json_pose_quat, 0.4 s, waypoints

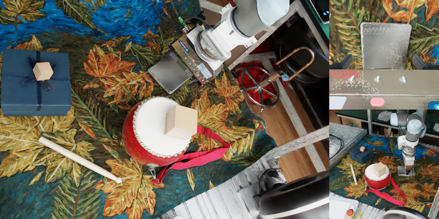R 476 164 60, -15 -6 -99, -89 -43 16, 109. Camera 800 -370 761, -25 51 -83, 38 84 40
{"arm": {"position": [0.476, 0.164, 0.060], "rotation": [0.068, 0.843, -0.532, -0.048], "gripper": 0.109}}

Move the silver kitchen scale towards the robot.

{"arm": {"position": [0.470, 0.169, 0.031], "rotation": [0.074, 0.830, -0.551, -0.047], "gripper": 0.110}}
